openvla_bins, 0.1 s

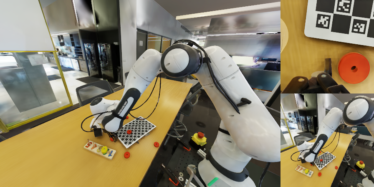R -199 324 695, 11 82 56, 77 29 -57, 54. Camera 609, 3 -90 -43

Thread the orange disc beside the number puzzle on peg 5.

128 128 128 128 128 128 163
